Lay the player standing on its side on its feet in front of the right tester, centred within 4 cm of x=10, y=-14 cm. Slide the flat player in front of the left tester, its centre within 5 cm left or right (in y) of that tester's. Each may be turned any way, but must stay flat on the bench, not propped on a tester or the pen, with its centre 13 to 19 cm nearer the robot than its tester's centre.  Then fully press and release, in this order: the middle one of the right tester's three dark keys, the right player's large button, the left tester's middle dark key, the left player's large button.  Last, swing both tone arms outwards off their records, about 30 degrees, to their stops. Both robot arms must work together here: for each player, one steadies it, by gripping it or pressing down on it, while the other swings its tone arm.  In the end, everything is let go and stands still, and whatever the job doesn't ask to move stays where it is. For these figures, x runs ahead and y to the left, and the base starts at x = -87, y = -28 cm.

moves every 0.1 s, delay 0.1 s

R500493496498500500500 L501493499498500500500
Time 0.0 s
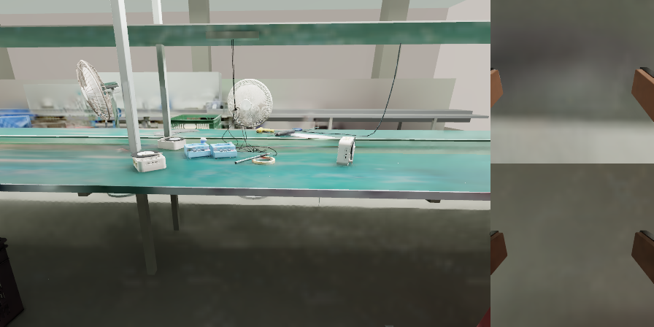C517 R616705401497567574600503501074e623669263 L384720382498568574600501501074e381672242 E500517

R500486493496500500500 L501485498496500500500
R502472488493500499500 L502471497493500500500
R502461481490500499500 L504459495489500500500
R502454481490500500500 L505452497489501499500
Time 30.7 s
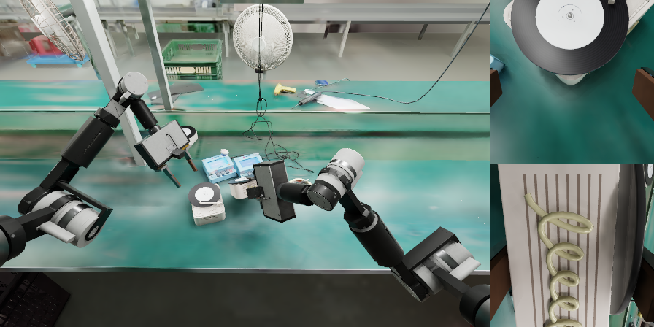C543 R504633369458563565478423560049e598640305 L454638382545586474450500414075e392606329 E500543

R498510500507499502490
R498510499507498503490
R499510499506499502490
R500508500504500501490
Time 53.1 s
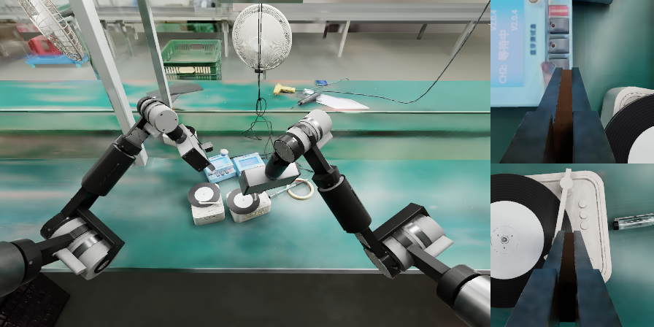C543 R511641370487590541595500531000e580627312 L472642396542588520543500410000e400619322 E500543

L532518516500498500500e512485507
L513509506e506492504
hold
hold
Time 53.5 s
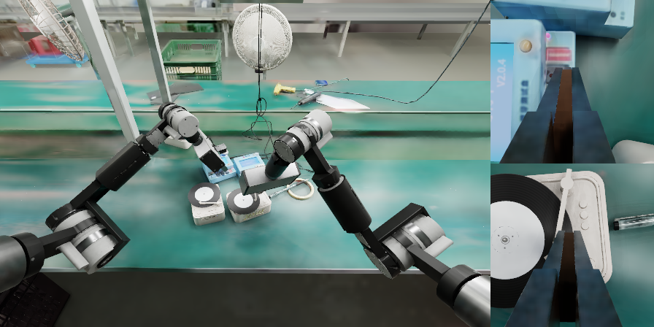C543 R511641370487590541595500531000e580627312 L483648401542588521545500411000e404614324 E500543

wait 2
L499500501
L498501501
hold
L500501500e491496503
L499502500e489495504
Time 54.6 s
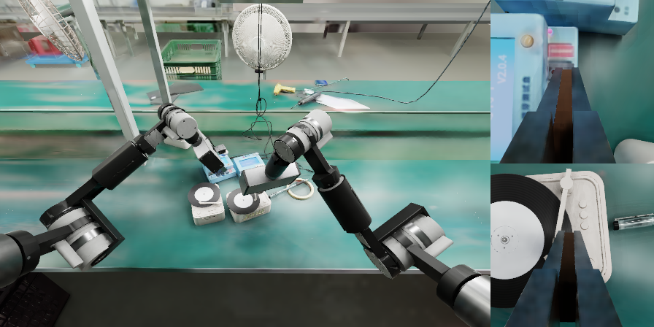C543 R511641370487590541595500531000e580627312 L482649401542588521545500411000e401613325 E500543

L500502500e492496503
L500502500e491496503
L498501501
L500501500
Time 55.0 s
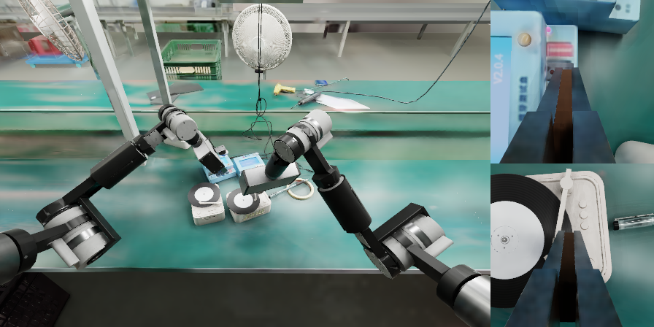C543 R511641370487590541595500531000e580627312 L482649401542588521545500411000e399612326 E500543

L500502500
L500502500
L500502500e494497502
Le493496503
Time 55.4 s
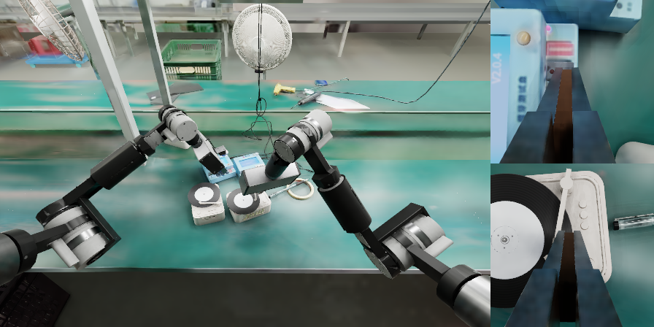C543 R511641370487590541595500531000e580627312 L482650401542588521545500411000e399612326 E500543

L498501501
L499502500
hold
L500502500
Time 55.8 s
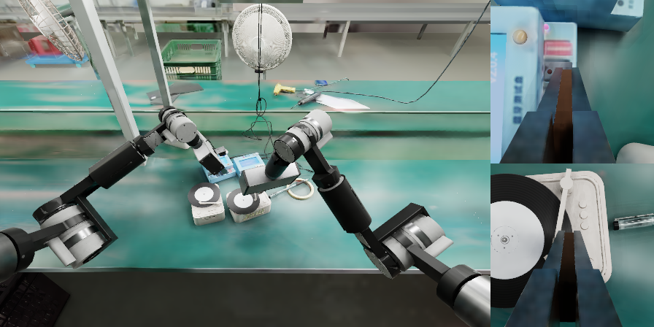C543 R511641370487590541595500531000e580627312 L482651401542588521545500411000e397612326 E500543

L500502500
L500502500
L500500500
hold
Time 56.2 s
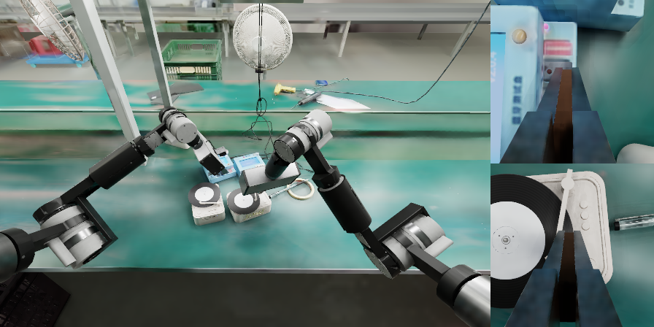C543 R511641370487590541595500531000e580627312 L482651401542588521545500411000e397612326 E500543

L500500500
hold
L499496499
L499492498
L498484493
L496478487
L496482489
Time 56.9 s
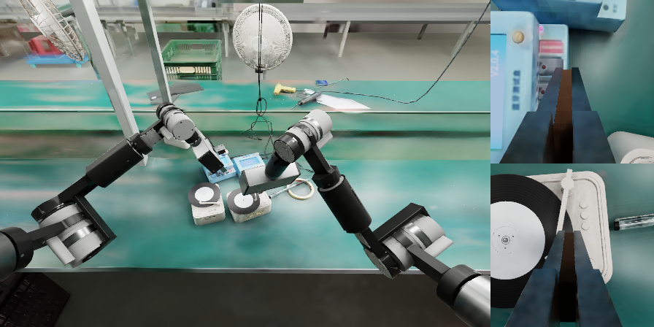C543 R511641370487590541595500531000e580627312 L482646399542588521545500411000e396611327 E500543

L497488492
L499494496
Le495497502
Le496497502
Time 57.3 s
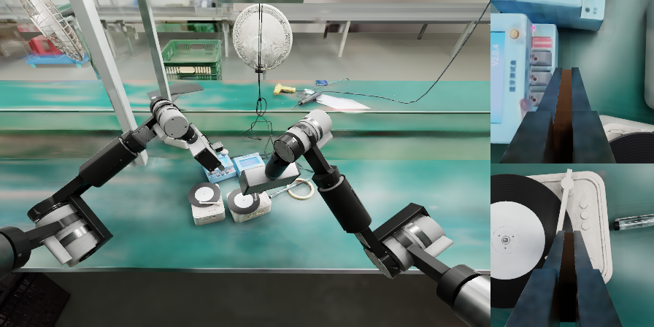C543 R511641370487590541595500531000e580627312 L481641396542588521545500411000e394611327 E500543

hold
hold
hold
L499500495500501500500e497502499
L497498481499505500500e493507496
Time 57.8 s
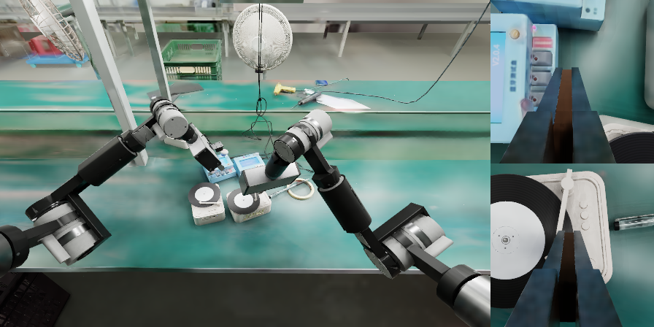C543 R511641370487590541595500531000e580627312 L481641396542588521545500411000e394610327 E500543

L494495465499509500500e488513493
L490494453499511500500e483518490
L485495445499513501500e481520488
L481495444500514501500e481519487
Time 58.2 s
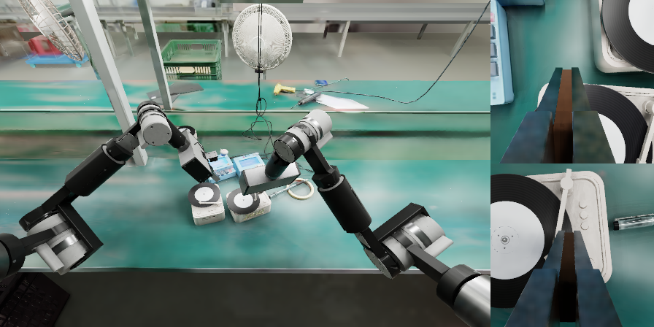C543 R511641370487590541595500531000e580627312 L477639378544589513531499405000e388616324 E500543

L480495449501513501500e483517488
L483497459501510501500e487513490
L489498475500506501500e492507494
L496499491e498502498
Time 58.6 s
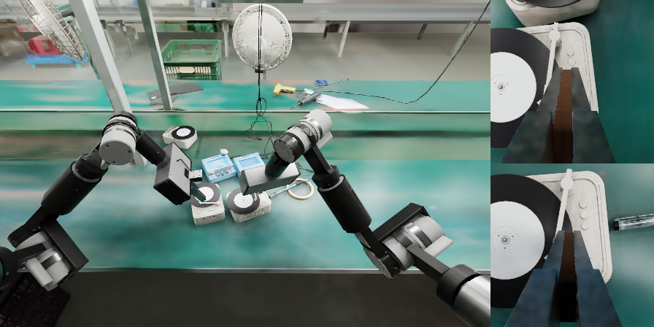C543 R511641370487590541595500531000e580627312 L469637358544590506514500401000e382623319 E500543

hold
hold
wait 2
L500507500e498504497
L500519500e496510492
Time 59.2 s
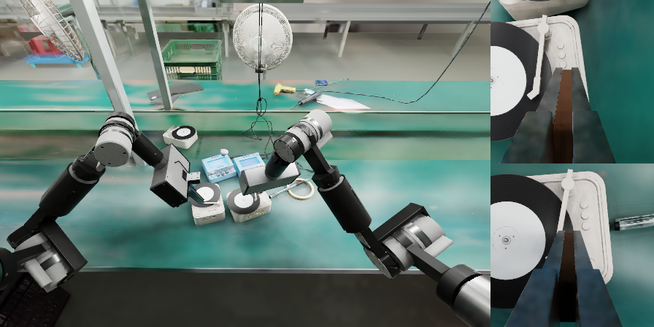C543 R511641370487590541595500531000e580627312 L469637357543590506513500401000e381623319 E500543

L500520500e496511491
L499510500e498505496
L499502500
hold
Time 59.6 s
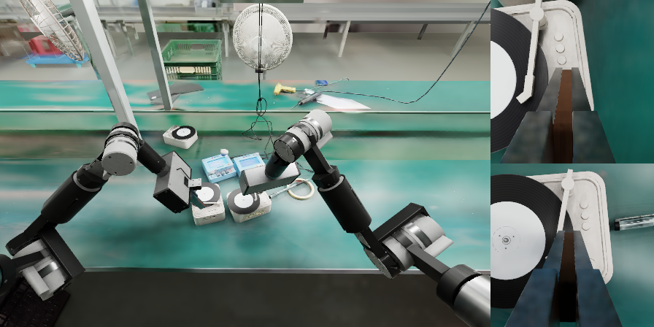C543 R511641370487590541595500531000e580627312 L469643357543590506513500401000e380627316 E500543

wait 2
L500501500
L500502500
hold
L500502500
L500502500
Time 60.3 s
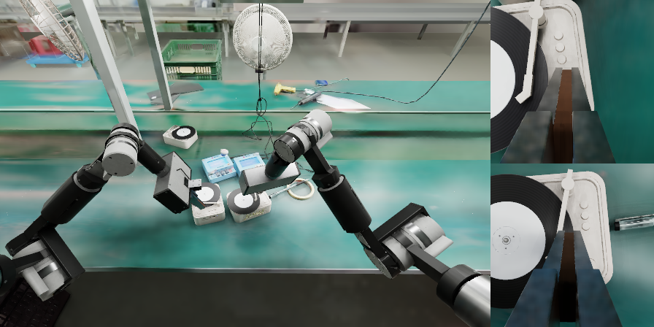C543 R511641370487590541595500531000e580627312 L469644357543590505513500401000e380627316 E500543

L500502499
L500502500
L499502500
L499502500
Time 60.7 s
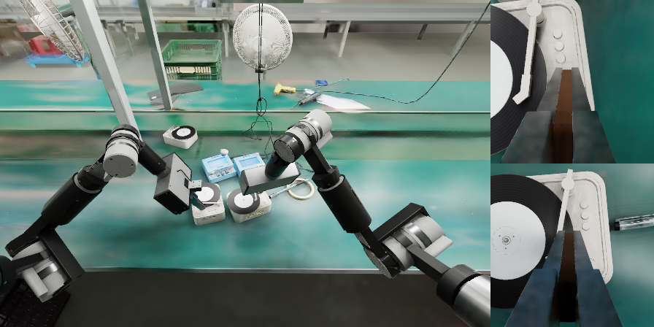C543 R511641370487590541595500531000e580627312 L469645357543590505513500401000e380627316 E500543

L500502500
L500502500
hold
L500502500
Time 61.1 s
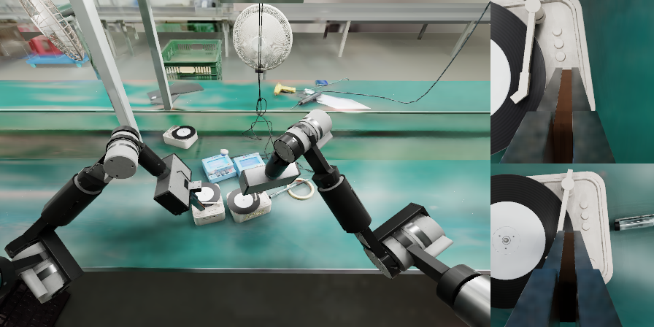C543 R511641370487590541595500531000e580627312 L468646357543590505513500401000e379628315 E500543

L500503500
L500502500
L500502500
L499502500
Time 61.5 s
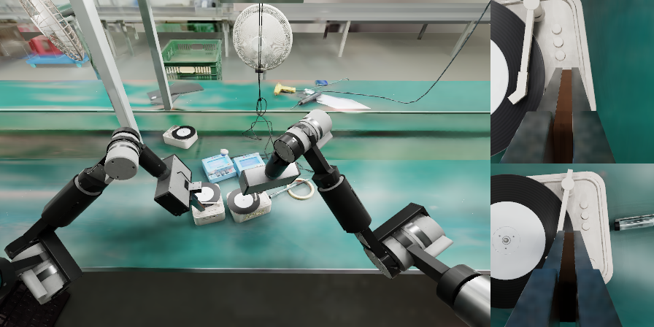C543 R511641370487590541595500531000e580627312 L468646357543590506513500401000e379628315 E500543

L499502500
L500502500
L500502500
Le495498501
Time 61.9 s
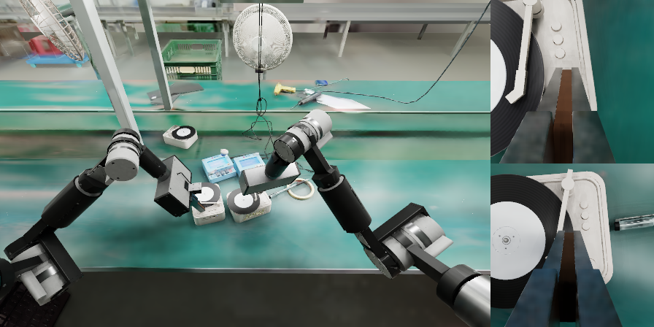C543 R511641370487590541595500531000e580627312 L468647357543590506513500401000e379629315 E500543

L500502500e495498501
L500502500
L500502500
L500502500
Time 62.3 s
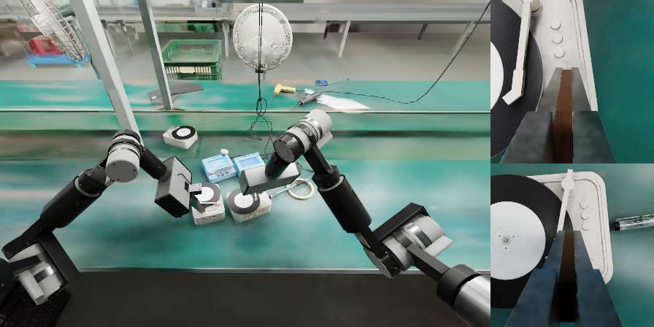C543 R511641370487590541595500531000e580627312 L468648357543590506513500401000e378628315 E500543

hold
L500502500
L500502500
L500502500
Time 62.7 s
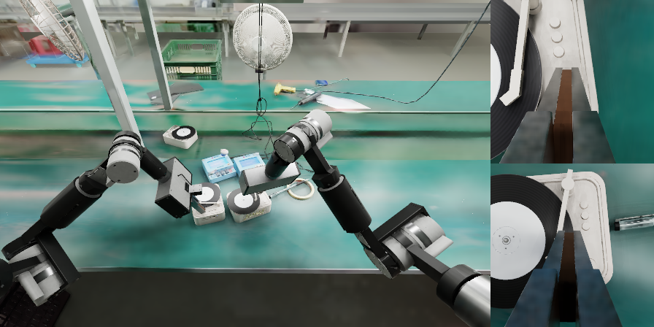C543 R511641370487590541595500531000e580627312 L468649357544590506513500401000e378628315 E500543

L500500500
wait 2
L500499500
hold
L502495501
L503491501
L507484504
L512478507
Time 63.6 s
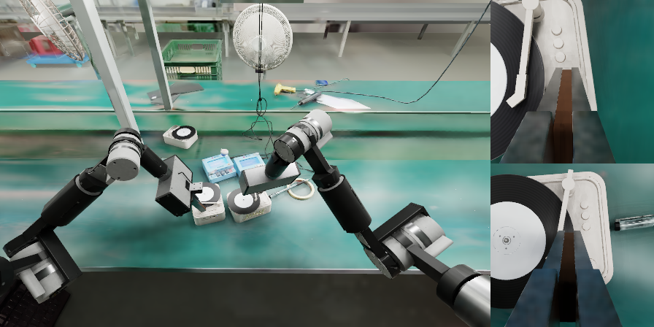C543 R511641370487590541595500531000e580627312 L469646357543590505513500401000e379627316 E500543

L511481507
L509486505
L505493502
L501498501
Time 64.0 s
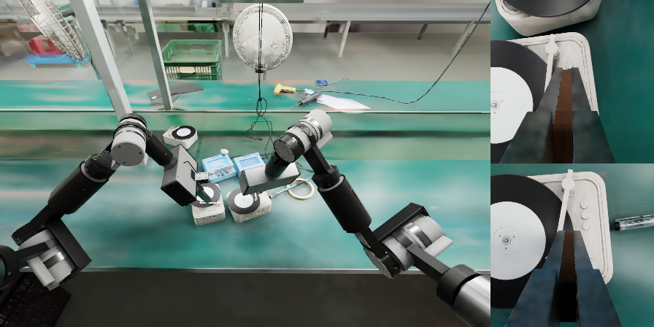C543 R511641370487590541595500531000e580627312 L474639359543590505513500401000e384622320 E500543

hold
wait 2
R498501503502496501500e506502501
R493501508506488503500e521504505
R489503509509479505500e538506508
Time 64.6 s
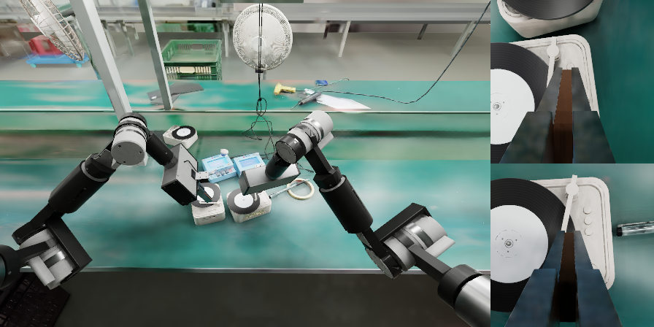C543 R510641371483589543593500537000e583628312 L474639360543590506513500401000e384622320 E500543

R488504505511474506500e549507508
R491505497511475506500e551506505
R494506491508479505500e544504503
R498505491504487503500e528502501
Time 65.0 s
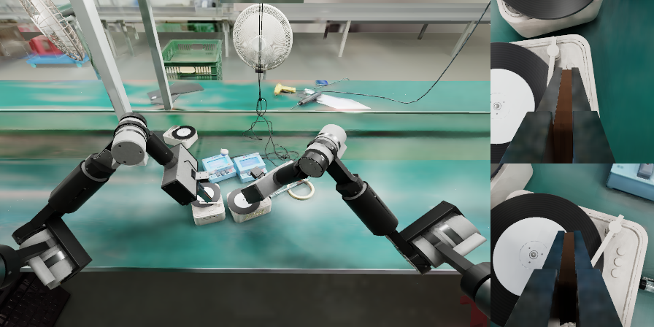C543 R504642371457578545573500568000e601630315 L474639360543590505513500401000e384622320 E500543

R501502497501496501500e510500500
hold
hold
hold
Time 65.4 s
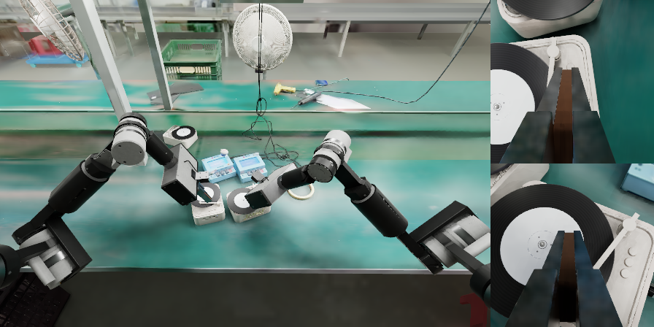C543 R504643370452576543568500574000e607631315 L474639360543590506513500401000e384622320 E500543

hold
L505501502500501498500e502501499
L517504507499505494500e506502499
L529508513499509490500e511503498
L536509518500509487500e514504497
L535509519501508487500e515504497
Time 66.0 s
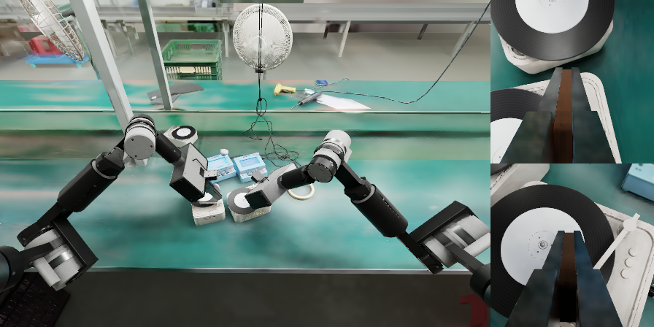C543 R504643370452576543568500574000e607631315 L483641364554584501504498400000e387623320 E500543

L528508517501506489500e513504497
L517506511501504493500e508502498
L506503503e502501499
hold
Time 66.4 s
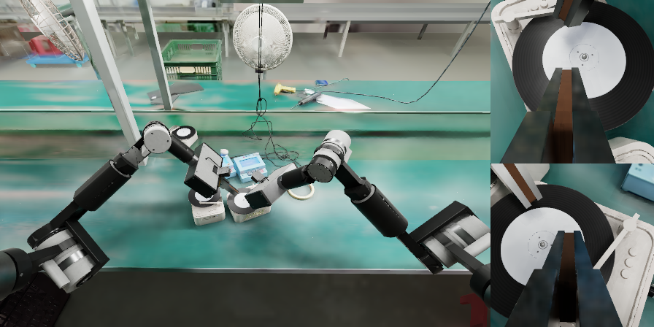C543 R504643370452576543568500574000e607631315 L493644370565576497495500400000e392624319 E500543

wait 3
R500501499 L499500500
R499502499 L499501500
R499502500
R500502500e489511489 L499501500
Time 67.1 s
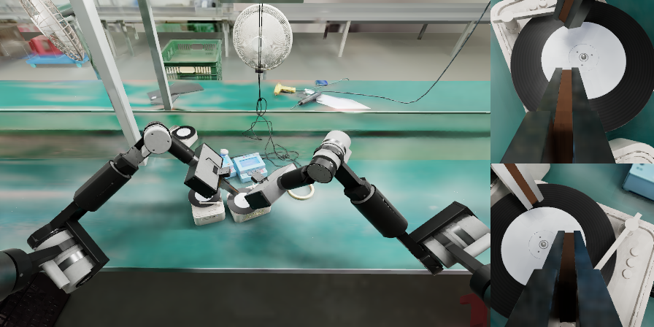C543 R503644370452576543568500574000e607631315 L494644370566575497495500400000e391625319 E500543

R500502500e487513487 L499501500
R498503498 L499502501
R499503499 L499502501499499500500
R499502500 L499501500
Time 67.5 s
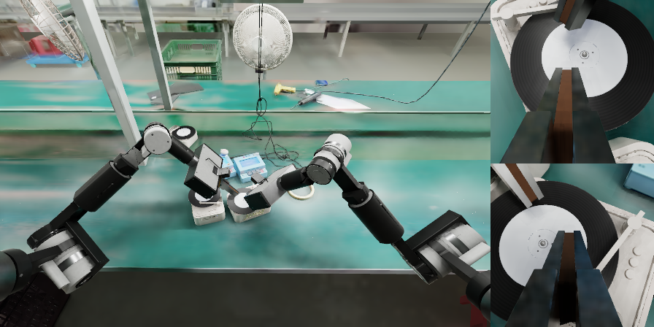C543 R503645370452576543568500574000e604634312 L493645370566575497495500400000e391625318 E500543

R499502500e492507493 L499501500
R500502499e490508491 L499502500
R499501499 L499502500
L500502500
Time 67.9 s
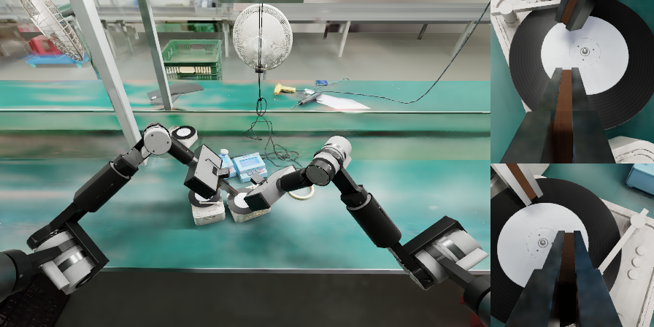C543 R503645370452576543568500574000e602636309 L493645370566575497496499400000e391625318 E500543

L500502500
L499502500
Re493505494 L499502500
Re491506493 L500503500
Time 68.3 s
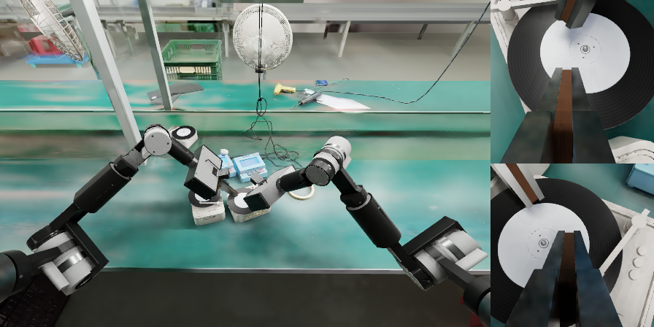C543 R503645370452576543568500574000e601637309 L493646370566575497496499400000e391626318 E500543

L500503500
L500500500
hold
hold
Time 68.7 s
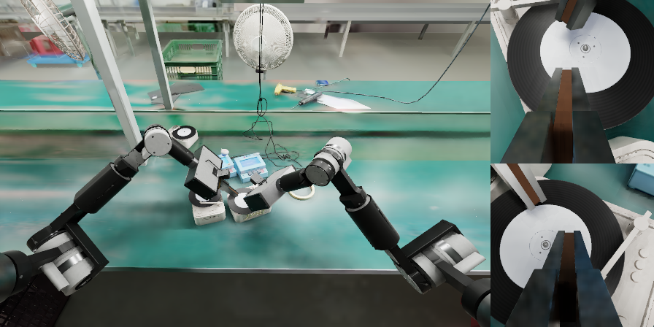C543 R503645370452576543568500574000e600638308 L493646370566575497496500400000e391626318 E500543

L499499500
L499498500
hold
hold
